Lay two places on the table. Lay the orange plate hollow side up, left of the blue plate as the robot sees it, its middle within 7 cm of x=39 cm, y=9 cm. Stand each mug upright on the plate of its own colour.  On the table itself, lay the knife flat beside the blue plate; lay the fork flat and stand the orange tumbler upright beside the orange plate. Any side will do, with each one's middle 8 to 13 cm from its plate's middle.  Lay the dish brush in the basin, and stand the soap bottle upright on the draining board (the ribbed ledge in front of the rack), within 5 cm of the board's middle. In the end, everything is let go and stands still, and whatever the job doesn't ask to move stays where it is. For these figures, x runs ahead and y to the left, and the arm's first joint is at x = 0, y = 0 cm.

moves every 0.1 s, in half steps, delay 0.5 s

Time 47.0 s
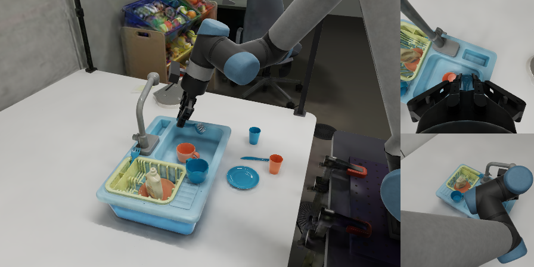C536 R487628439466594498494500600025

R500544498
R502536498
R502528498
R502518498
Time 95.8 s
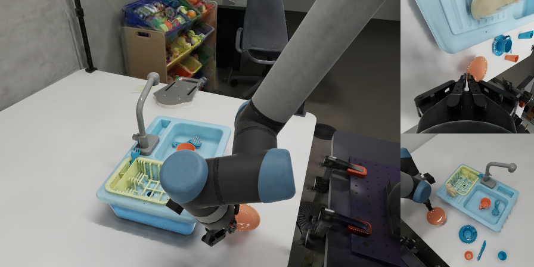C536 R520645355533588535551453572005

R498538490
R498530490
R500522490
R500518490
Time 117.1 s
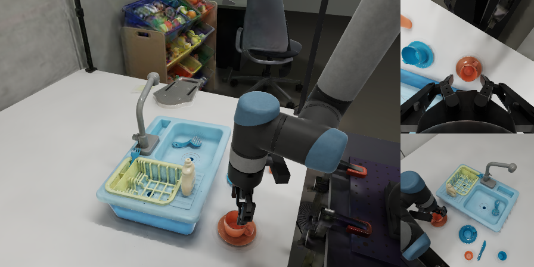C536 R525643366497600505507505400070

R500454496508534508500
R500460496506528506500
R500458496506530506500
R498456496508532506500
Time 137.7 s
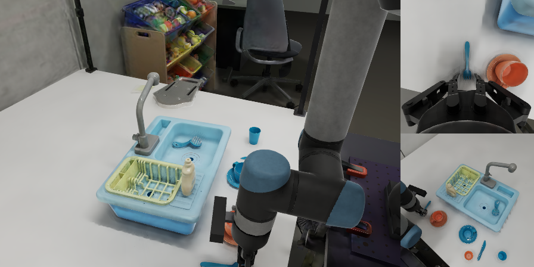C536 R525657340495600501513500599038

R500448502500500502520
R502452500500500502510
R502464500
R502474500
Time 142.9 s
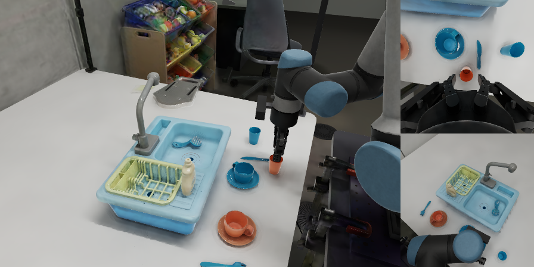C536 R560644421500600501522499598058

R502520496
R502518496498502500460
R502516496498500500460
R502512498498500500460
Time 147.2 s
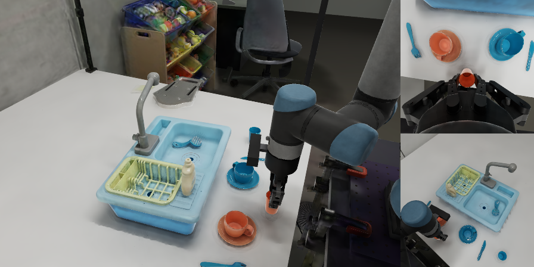C536 R549647377500600500522500597037

R500500506
R502500506
R502500504
R502500504
hold
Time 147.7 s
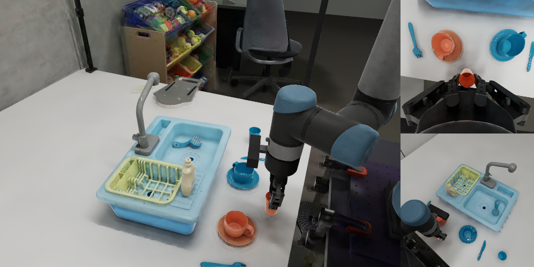C536 R549647377500600500521500598037

hold
hold
hold
hold
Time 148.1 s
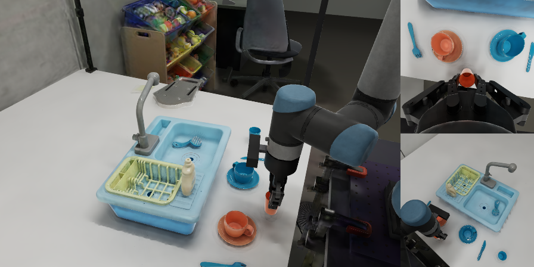C536 R549647377500600500521500598037

hold
R500510500
R500518502
R500526502
R500530500
R500528500
R500524500
R500518500
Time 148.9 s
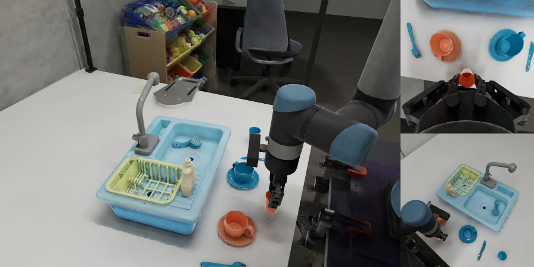C536 R549647378500600500522500598037

R500514500
R500510500498500500517
R500508500498500500517
R500506500498500500517
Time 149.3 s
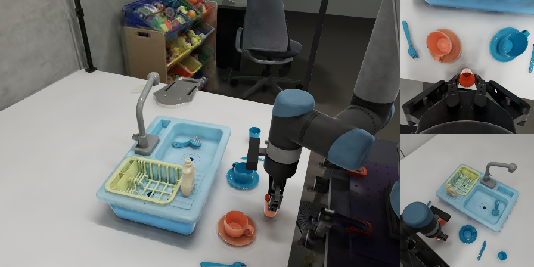C536 R549650378500600500522500598037

R500504498500500500517
R500504498500500500516
hold
R500490498
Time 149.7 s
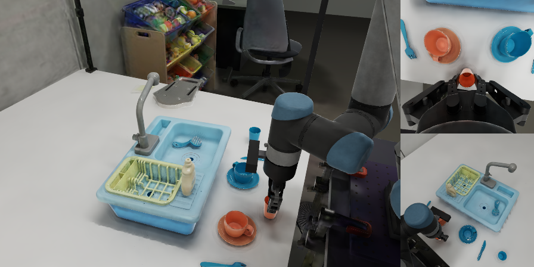C536 R549652378500600500522500598037

R500478498
R500472498
R500462498
R500458498
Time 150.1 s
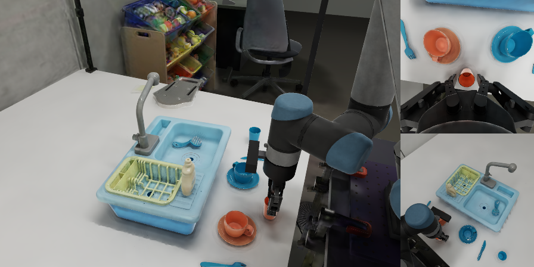C536 R549652378500600500522500598054

R502454498500500500531
R502450498500500500531
R502450498500500500531
R502448498500500500531
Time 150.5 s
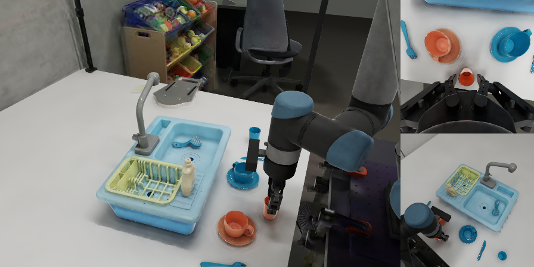C536 R549650378500600500522500598054

R500448498500500500521
R500450500500500500507
R500450500
R500450500
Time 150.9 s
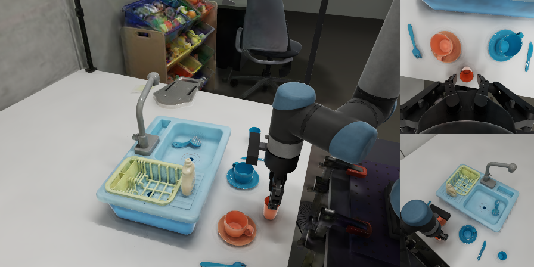C536 R549645378500600500522500598059

R500448500
R498448500
R498448500
R498450500
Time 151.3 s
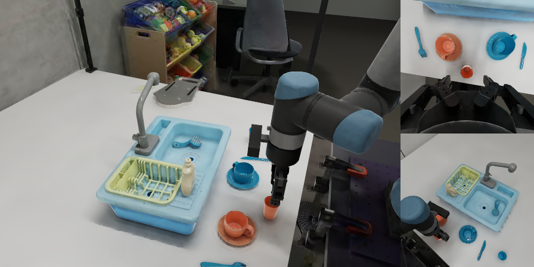C536 R549639378500600500522500598085

R498450500
R500450500
R500448500
R500448500
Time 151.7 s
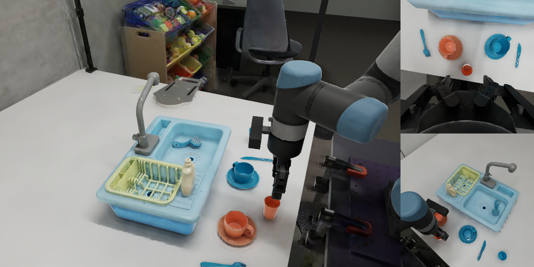C536 R549634378500600500522500598085

R500448500
R500450500
R498460500
R498472500
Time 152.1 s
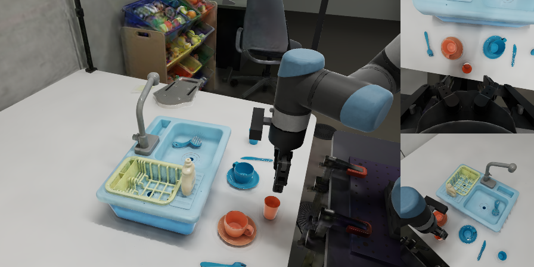C536 R549628378500600500522500597085

R498482500
R500490500
R500494500
hold
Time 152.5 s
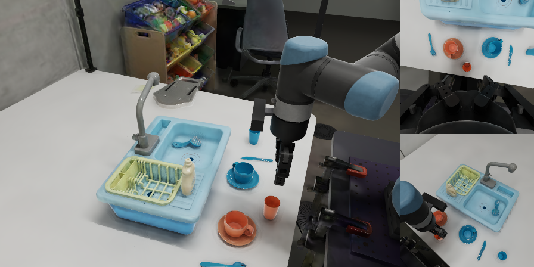C536 R549622378500600500522500597085

hold
hold
hold
hold
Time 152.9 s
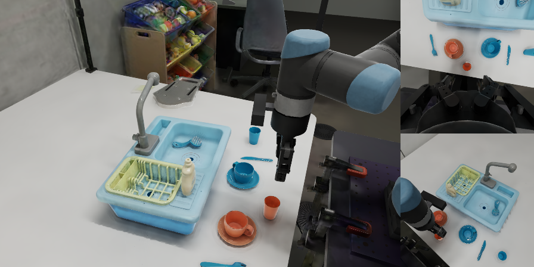C536 R549620378500600500522500597085

hold
hold
hold
hold
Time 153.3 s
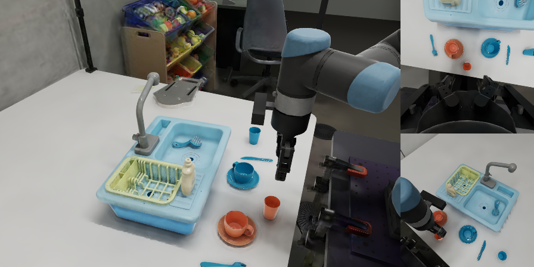C536 R549619378500600500522500597085

hold
hold
hold
hold
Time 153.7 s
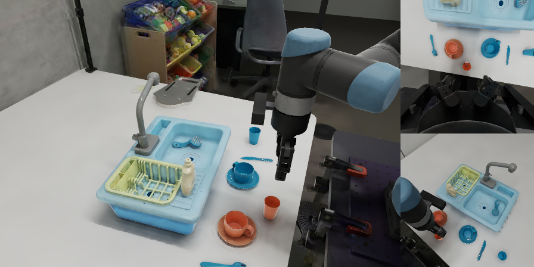C536 R549619378500600500522500598085

hold
hold
hold
hold
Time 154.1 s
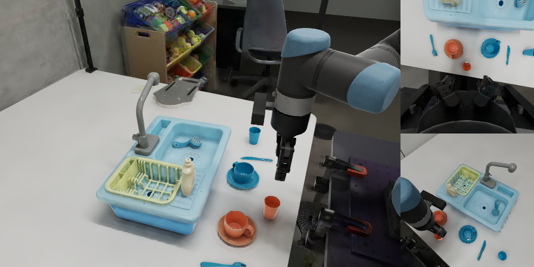C536 R549619378500600500522500598085

done
